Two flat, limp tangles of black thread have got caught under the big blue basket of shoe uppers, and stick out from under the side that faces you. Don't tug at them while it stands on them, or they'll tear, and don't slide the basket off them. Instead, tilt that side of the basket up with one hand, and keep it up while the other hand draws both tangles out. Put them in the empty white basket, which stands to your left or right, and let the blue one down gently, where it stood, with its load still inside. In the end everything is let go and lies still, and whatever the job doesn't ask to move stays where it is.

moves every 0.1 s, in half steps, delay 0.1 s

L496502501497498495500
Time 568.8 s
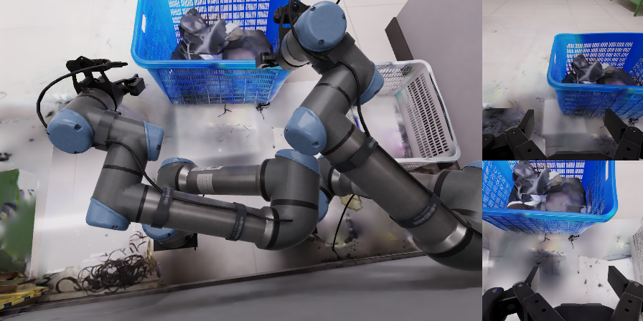C571 R529651372494588548599501511088 L418653362493556583600499509088

L494502500497496491500
L487506502493490481500
L482506503491486474500
L479510506486482464500
L479510506484480459500
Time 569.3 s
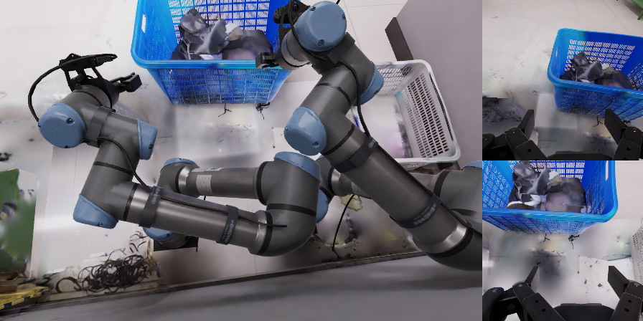C571 R529651372494588548599501511088 L416654362495560580598487516088

L480516510480478458500
L479518514480476458500
L480522523479474462500
L481524527477474461500
R497516501498500499500 L485530535476472463500
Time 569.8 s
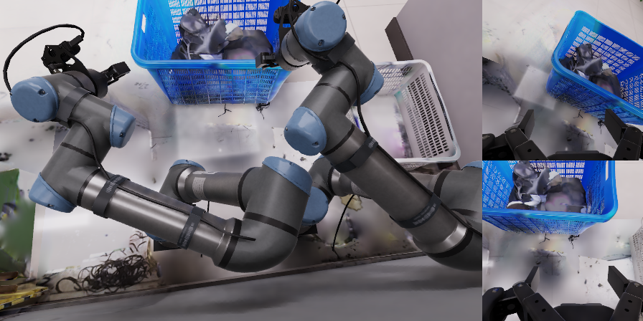C571 R529651372494588548599501511088 L411658365503572569584461537088

R495534503496502499500 L485532539475470465500
R487570506492504499494 L491536548474468469495
R484592510490506499494 L493538554472468468495
R481624515485506500488 L499546563471466472493
R480638517484506497494 L503550570472464474500
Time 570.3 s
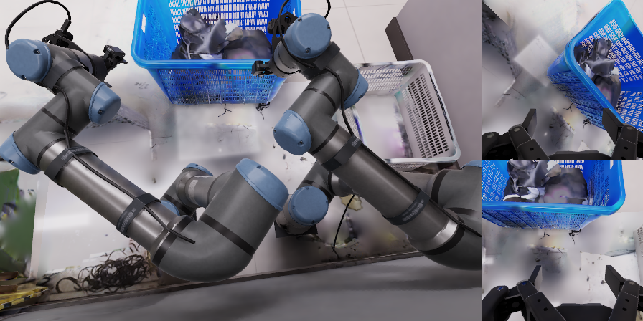C571 R527663374495590543600501509082 L409666375509583555560452564083

R481652519482506498488 L512558580473462481500
R481650521482508496494 L519562586473460481500
R486650525486506498488 L533570594473458485495
R487650527492504499494 L542572597475456488495
R491650529498502499489 L555576597477456493492
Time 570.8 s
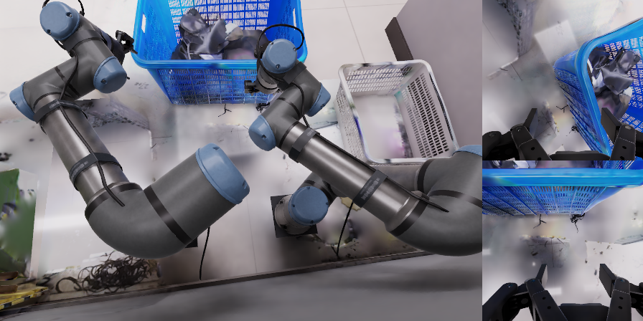C571 R522696378499595532600500504067 L413680394508592538528461588078

R492650531500502500494 L560576595480456496500
R494648534501500498488 L562568583485464500495
R499650537500500500493 L559560571489470501500
R499650537500500500488 L545542550494482500500
R501648538502500501494 L532532538496486501500
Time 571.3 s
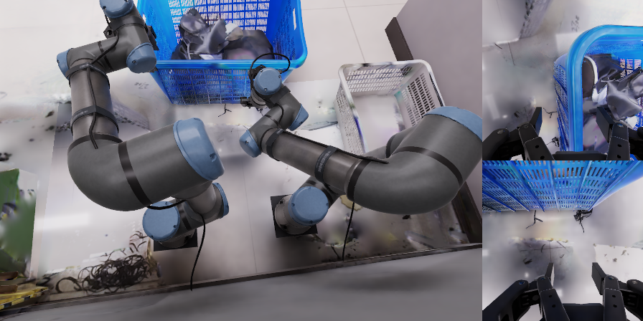C571 R521730386499595532600500504052 L426696413500596527500473596071

R501648538503500499489 L515516519497494501500
R501648538503500499494 L508508509
R501632536501500498490
R503618530500500500495
R501584523500500500494
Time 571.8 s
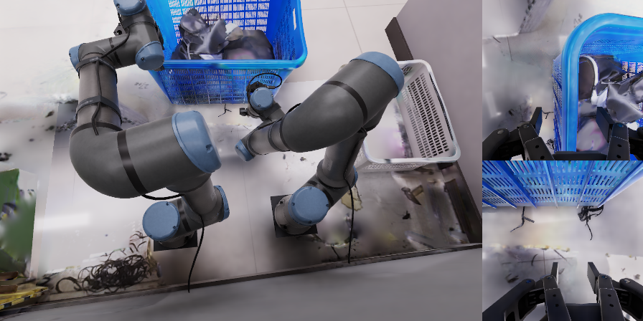C571 R520762395499594534600500504039 L429699416499597525496475597071

R501564517
R499528510
R501514504
hold
hold
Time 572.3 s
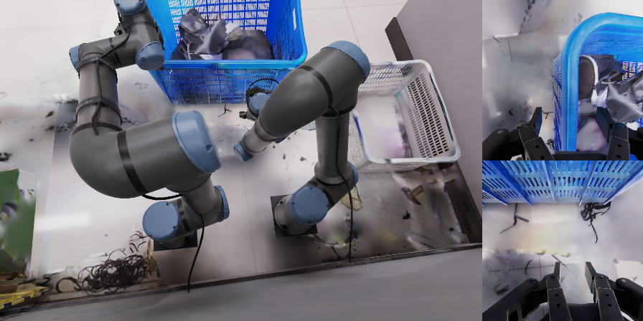C571 R520772397499594534600500504035 L429699416499597525496475597071

L499512504
L499524508
L500546513500500500492
L500560515500500500492
L499568516501500498487
L499568516501500498495
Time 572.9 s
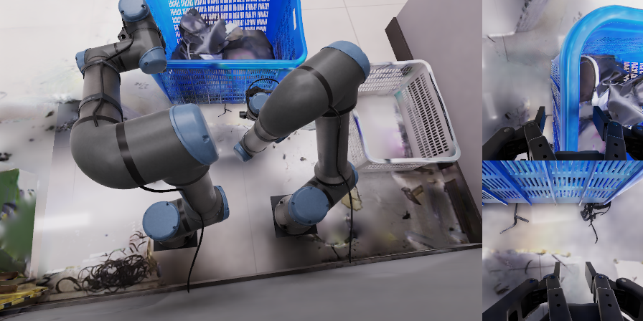C571 R520772398499594534600500504035 L429707419499597526497474596063

L502556513498500499493
L499546510
L501524504498500499460
L499510502501500498460
L501504498501500498460
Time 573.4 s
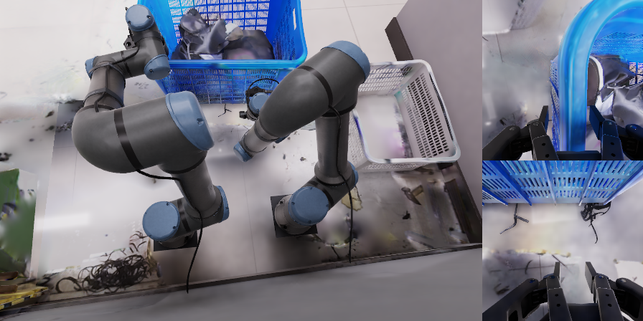C571 R520772398499594534600500504035 L429717421499597526497474597047

L499502497500500500461
L500498494500500500471
L499498496500500500471
L499498496500500500471
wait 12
L498486506
L498476514496498501490
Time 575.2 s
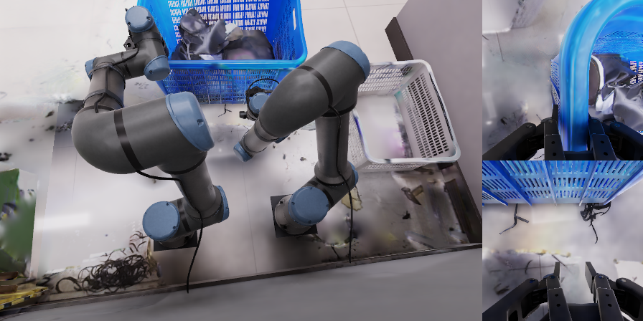C571 R520772398499594534600500504035 L429717421499597525497475597029

L497462524494498500490
L494458532494500500490
L495454536492500499490
L494450540489500501490
L494444546487500500490
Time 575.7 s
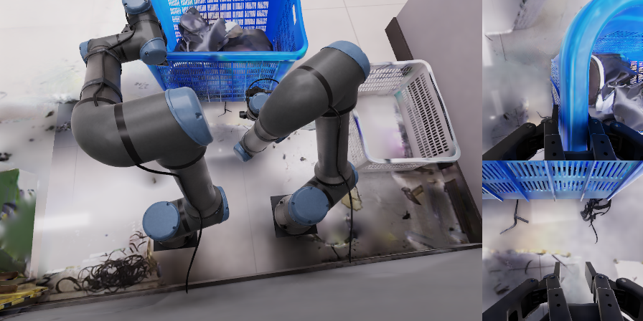C571 R520772398499594534600500504035 L429710426500598519496481598029

L495444549487500500490
L494442553487500500490
L496444553485500500490
L494446557485500500490
L494448557485500500490
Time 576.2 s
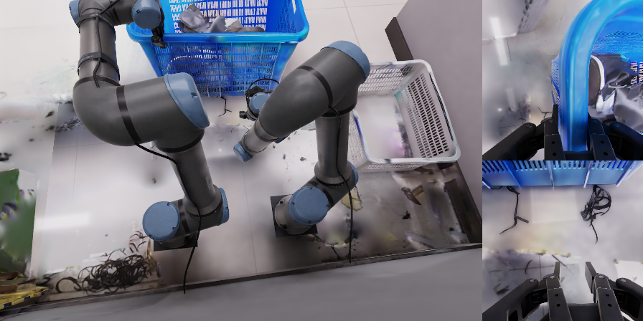C571 R520772398499594534600500504035 L428699437500600507496493600029

L495456549490500499490
L497462541492500499490
L499476523
L500486513
L501494503
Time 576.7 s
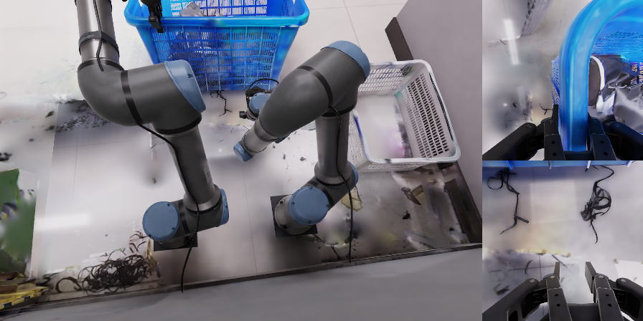C571 R520772398499594534600500504035 L427691446501600499496501600029

L501494503
L501494503
L499496502
L499496502
L499496502
R509510511500496500500 L499496502
R518520523498494499500 L500496500
R535540547494488500500 L500496500
R545554563492486499500 L500496500
R555572576490482499500 L500496500
